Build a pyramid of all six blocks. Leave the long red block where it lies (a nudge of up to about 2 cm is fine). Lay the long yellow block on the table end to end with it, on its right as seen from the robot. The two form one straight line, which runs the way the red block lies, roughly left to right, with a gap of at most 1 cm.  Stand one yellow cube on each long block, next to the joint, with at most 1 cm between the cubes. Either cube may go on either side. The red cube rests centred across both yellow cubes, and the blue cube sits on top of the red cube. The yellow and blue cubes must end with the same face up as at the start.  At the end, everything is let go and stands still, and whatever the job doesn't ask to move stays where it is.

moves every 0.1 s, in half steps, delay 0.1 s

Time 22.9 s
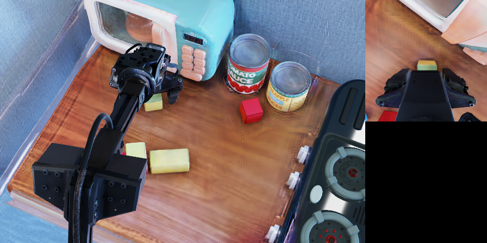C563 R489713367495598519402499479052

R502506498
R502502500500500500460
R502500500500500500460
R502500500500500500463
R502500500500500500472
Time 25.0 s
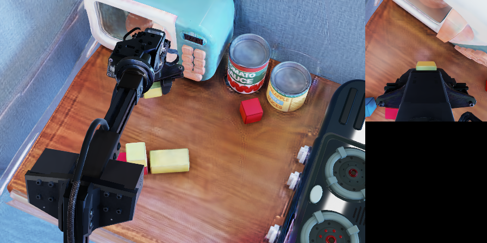C563 R489703367495598519402499480029

hold
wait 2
R503504492498490502490
R506510480496478504490
R514506477500470504490
R518502475500466504490
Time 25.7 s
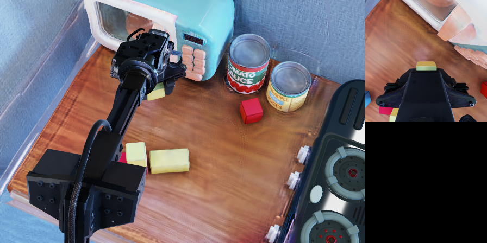C563 R491703365493598517406499465029

R518498475500464504490
R514498473500464504490
R510498471502464504490
R508496471502464504490
R508496469500466504490
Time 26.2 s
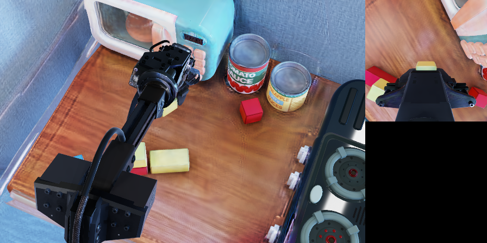C563 R495702358486598513425498434029

R506496470500464504490
R504498470502464504490
R502498468502464504490
R501498466500466504490
R498498468500466504490
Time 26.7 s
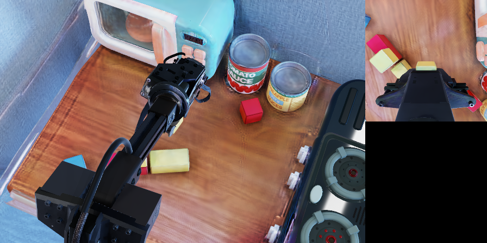C563 R497701350482598507453498412029

R497500468500464504490
R497500468500464502490
R495502467500464502490
R492504469500464502490
R484510477502464500490
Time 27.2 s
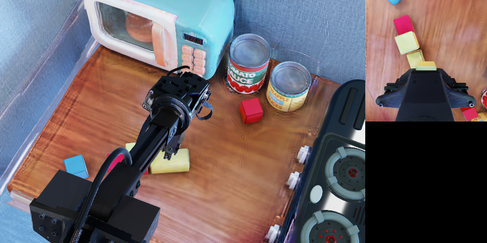C563 R496702342480598500486497401029

R477512484502462498490
R479518490502470500490
R484518497502480500490
R488518497500486500490
R488518499500488502490
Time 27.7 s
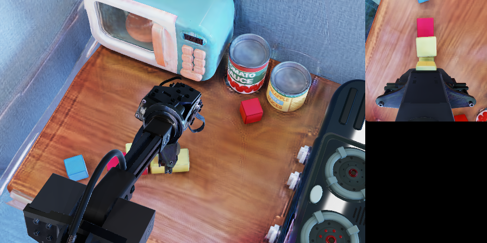C563 R494704338480598496507498400029

R490514501500490502490
R492518501
R490520501502500500490
R494512502
R496506502
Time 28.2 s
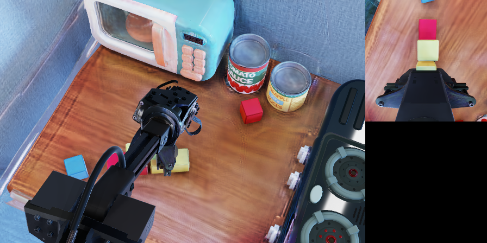C563 R493706338480598495511498401029

R496504502500500500524
R496504502500500500524
R496504502502500502520
R496504502
R498504504
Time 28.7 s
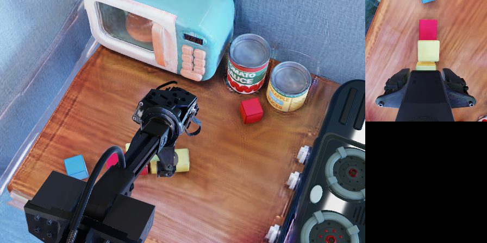C563 R493706338480598495511498401052

R496504502
R498504502
R498502502
hold
hold
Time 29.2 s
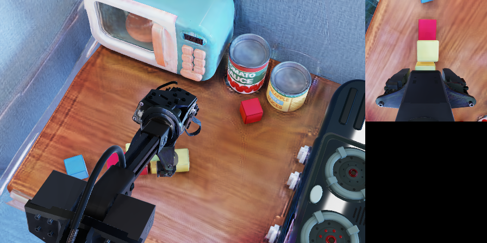C563 R493706338480598496510498401052

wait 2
R504476502502500498500
R510452507504502496500
R535434517511498489494
R562422527521492482494
R572446534522492480500
R574472534518498481500
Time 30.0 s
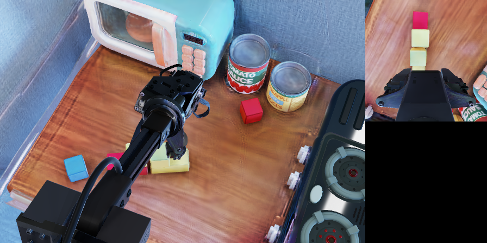C563 R500695343488599507515508402046

R571486538517498483500
R550494524511498489500
R552500522511498489500
R564504533515494485500
R573508538515498485500
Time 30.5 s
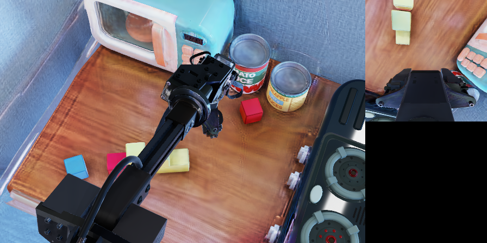C563 R513693352498598520521520404046

R552506522509500491500
R547512520511498489500
R550516526513496487500
R548520522511498491500
R541518519509500493500
